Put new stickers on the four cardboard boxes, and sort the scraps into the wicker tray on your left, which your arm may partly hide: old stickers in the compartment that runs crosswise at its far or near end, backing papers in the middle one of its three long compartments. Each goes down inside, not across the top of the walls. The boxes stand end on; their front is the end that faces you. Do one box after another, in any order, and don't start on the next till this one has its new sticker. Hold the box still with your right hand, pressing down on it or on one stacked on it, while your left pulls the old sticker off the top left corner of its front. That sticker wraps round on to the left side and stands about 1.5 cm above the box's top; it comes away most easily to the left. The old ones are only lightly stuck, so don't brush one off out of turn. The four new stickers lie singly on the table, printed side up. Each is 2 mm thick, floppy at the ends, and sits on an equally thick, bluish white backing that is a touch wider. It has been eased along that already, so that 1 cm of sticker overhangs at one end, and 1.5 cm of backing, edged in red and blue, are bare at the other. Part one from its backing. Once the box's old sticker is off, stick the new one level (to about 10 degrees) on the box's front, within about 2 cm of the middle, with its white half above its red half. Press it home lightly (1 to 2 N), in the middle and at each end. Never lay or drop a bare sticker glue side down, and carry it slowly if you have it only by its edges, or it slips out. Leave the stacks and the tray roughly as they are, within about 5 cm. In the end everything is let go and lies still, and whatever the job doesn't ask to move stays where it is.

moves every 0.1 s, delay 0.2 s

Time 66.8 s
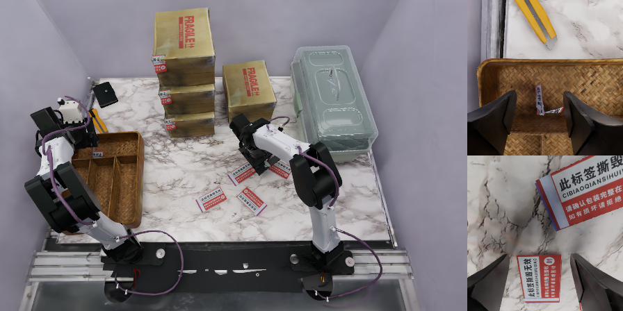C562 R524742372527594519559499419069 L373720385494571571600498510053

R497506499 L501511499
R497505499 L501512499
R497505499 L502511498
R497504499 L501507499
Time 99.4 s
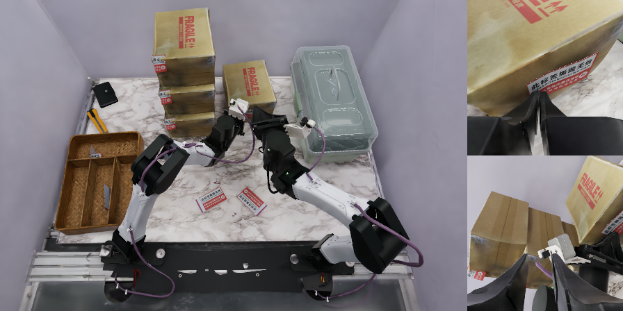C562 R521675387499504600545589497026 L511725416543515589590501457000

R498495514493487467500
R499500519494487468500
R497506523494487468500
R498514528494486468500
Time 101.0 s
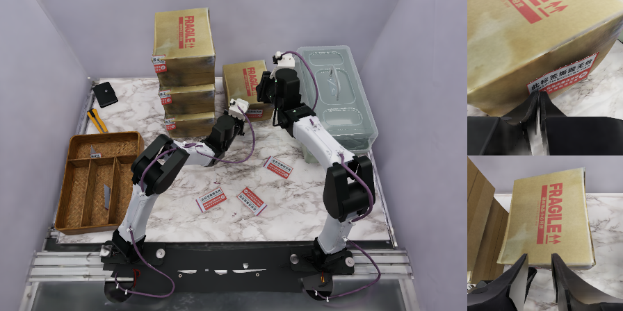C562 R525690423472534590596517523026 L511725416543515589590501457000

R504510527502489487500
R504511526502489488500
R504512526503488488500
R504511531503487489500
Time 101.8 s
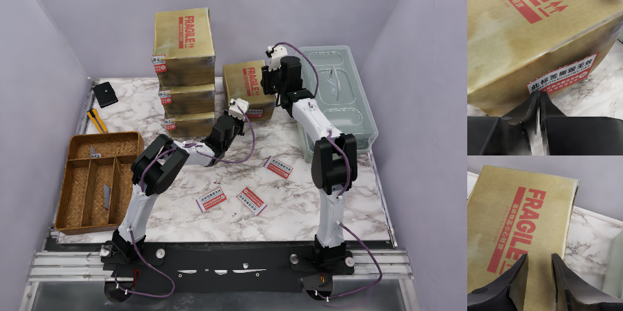C562 R530704440464542583591498541026 L511725416543515589590501457000

R499509491493497497500
R499509490493497497500 L500499501
R499505493495498498500
R498505494495498498500
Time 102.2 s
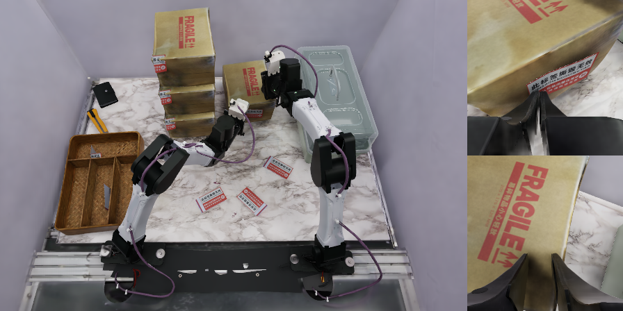C562 R530709437464550578590498543026 L511725416543515589590501457000

R499507492494498498500
R499510490493498498500
R499512490492498497500
R499514488491498497500 L500499502
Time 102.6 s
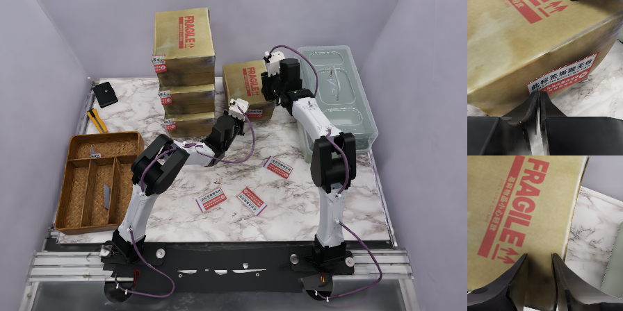C562 R530709437464551578590498544026 L511725416543515589590501457000

R499517486490498497500 L500499502
R499517487490498497500 L500499502
R499517488491498497500 L500499502
R499516488491498497500
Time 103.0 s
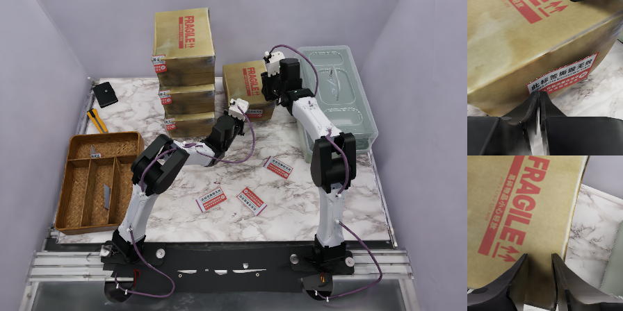C562 R530709436464552577590498544026 L511725416543515589590501457000

R499516489492498497500 L500499502
R499516489492498497500
R499516489492498497500
R499516489492498498500
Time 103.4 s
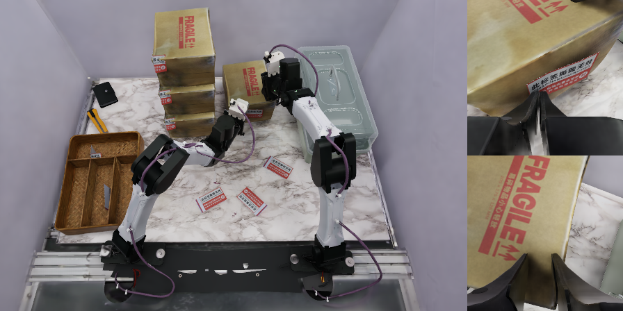C562 R530709436464553577590498544026 L511725416542516589590501457000

R500516491493499498500
R500515492494499498500
R500515493494499499500
R501514494495500499500
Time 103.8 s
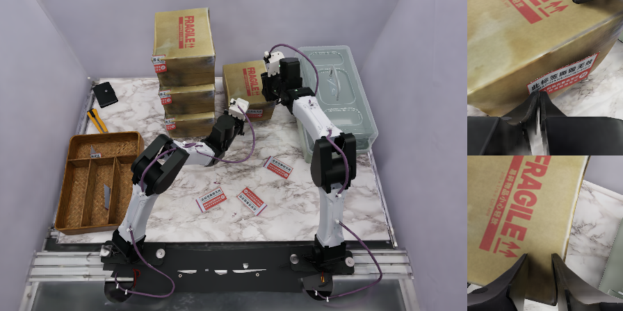C562 R530709435464555576590498544026 L511725416542516589590501457000

R501513495495500499500
R500513495496500499500
R501513495496500499500
R501513496496500499500
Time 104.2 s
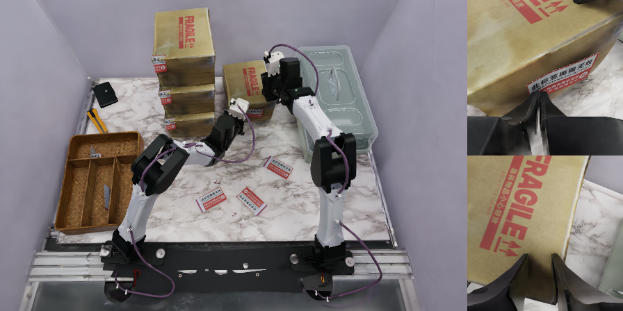C562 R530709435464555575589498545025 L511725416542516589590501457000

R501512496496500499500
R501512496496500499500
R501512496496500499500
R501512496496500499500
R501512496496500499500
R501512496496500499500
R501512496496500499500
R500512496496500499500
R500512496496500499500
R501512496496500499500 L499499501
R501512496496500499500 L499499502
R501512496496500499500 L497499494
R501512496496500499500 L494500485
R501512496496500499500 L506500484
R501512496496500499500 L518500483
R501512496496500499500 L526496489
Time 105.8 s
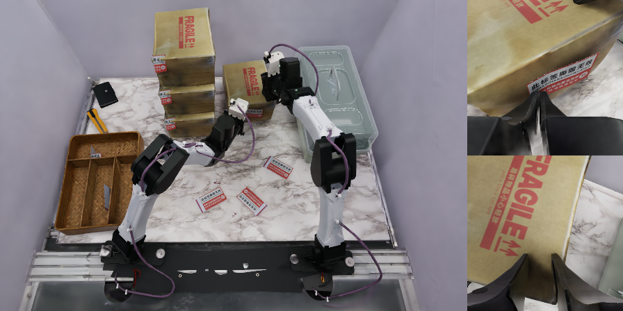C562 R530709435464555575589498545025 L510726416543516589590501457000

R501512496496500499500 L529497494
R501512496496500499500 L523504501
R501512496496500499500 L512514507496500503500
R501512496496500499500 L504515507495500503500
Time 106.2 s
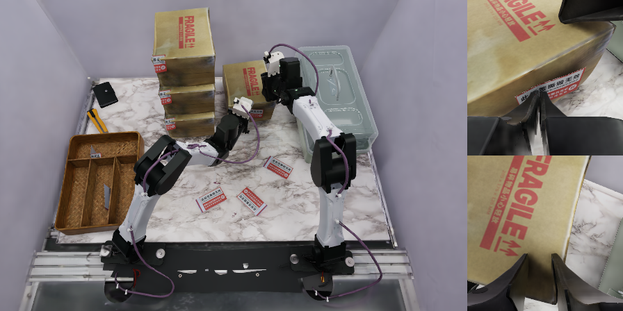C562 R530709435464555575589498545025 L517721417543510590590500457000

R501512496496500499500 L502514505495500503500
R500512496497500499500 L499514502495500503500
R500511497497500499500 L498514501496500503500
R500512496497500499500 L495515490496500502500
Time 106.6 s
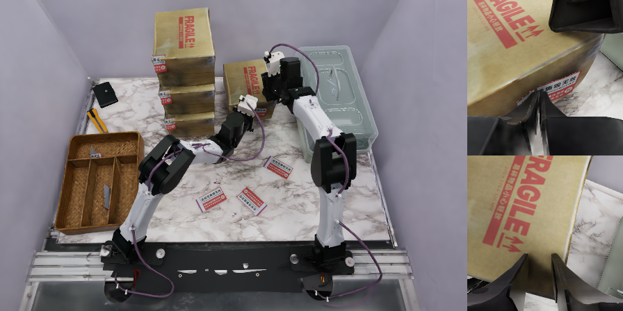C562 R531709435464555575589498545025 L519722419543512590590500457000

R500512496497500500500 L492514480496500502500
R500512496497500500500 L503515478496500502500
R500512496497500499500 L516513478496500502500
R500512496497500499500 L525500487
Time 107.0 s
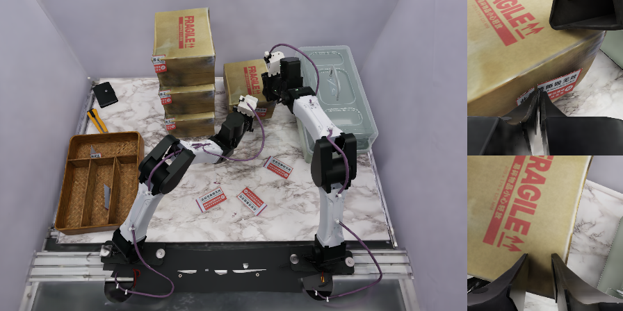C562 R531709435464555575589498545025 L518725417543514589590501457000

R500512496497500499500 L528500493
R500512496497500499500 L522507500497501501500
R500512496497500500500 L511517506495500503500
R500512496497500499500 L504521505494500504500
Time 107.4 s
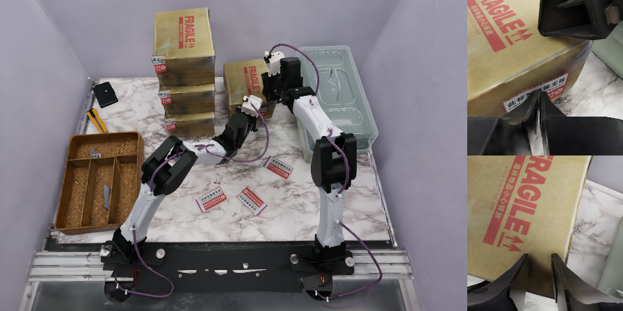C562 R531709435464555575589498545025 L524720419543509590590500457000

R500511496497500499500 L503520502494500504500
R499512496497500499500 L501519499494500504500
R499511496497500500500 L499519498495500504500
R499511496496500500500 L496519487495500503500
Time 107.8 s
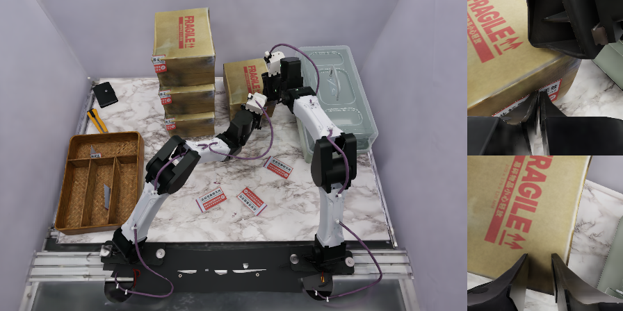C562 R531709435464555575589498545025 L526720421543510590590500456000

R499512496496500500500 L494519476495500503500
R499511496497500500500 L487519473495500503500
R499511496497500500500 L482517471495500503500
R499512496496500500500 L478497477
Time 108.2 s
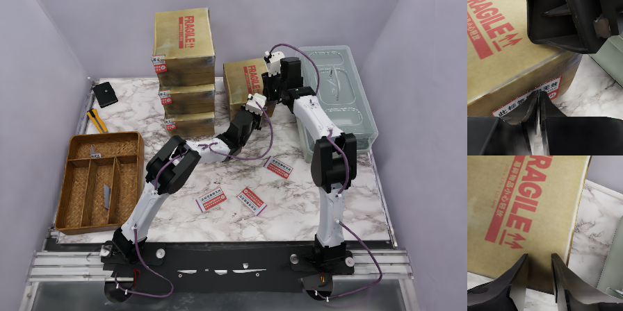C562 R531709435464555575589498545025 L524727418543515589590502456000

R499512496496500500500 L477478483502500496500
R499511496497500500500 L474470490504500495500
R499511496497500500500 L472473495503500495500
R499511496497500500500 L479480503502501497500
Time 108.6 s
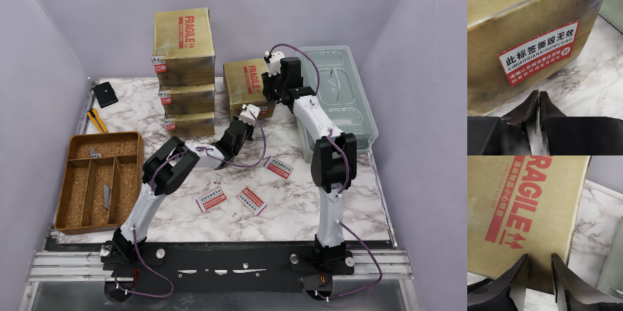C562 R531709435464555575589498545025 L516730414541519589591503458000

R499511496497500500500 L488487507501503498500
R499511496497500500500 L498490505500504498500
R499512496496500500500 L504490502500504499500
R499511496497500500500 L508490498500504499500
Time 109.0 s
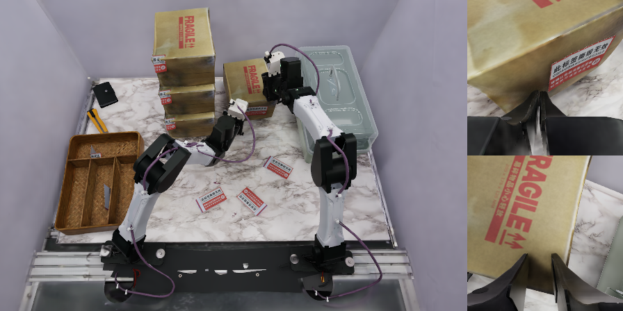C562 R531709435464555575589498545025 L508728419540516590592501460000

R499512496496500499500 L506492497
R499506496499500500500 L502495486
R499501496502500501500 L500496476
R499491496507500502500 L509496468
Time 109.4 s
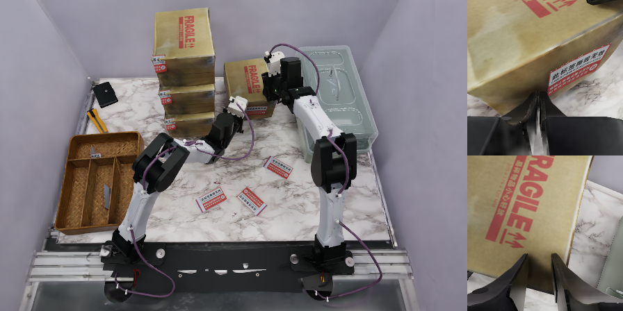C562 R531709435464555575589498545025 L510726419542516590591501458000

R499483497511500503500 L517495463
R499478497512500503500 L523486467
R499472497513500503500 L520484472
R499467499514500504500 L509485480
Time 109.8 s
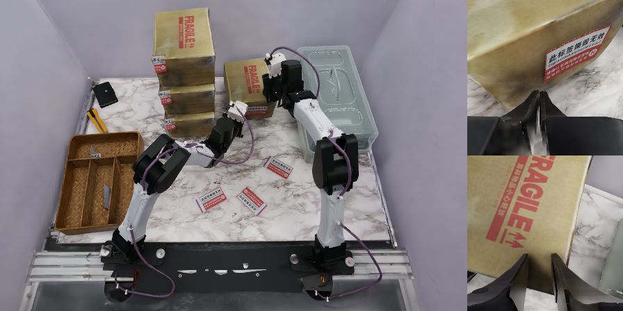C562 R531709434463550578589496545025 L512729414542518589590502457000

R499463500514500504500 L500487487
R498460501515500504500 L498488489
R498457502515500504500 L498488489
R498457502514500504500 L498488489
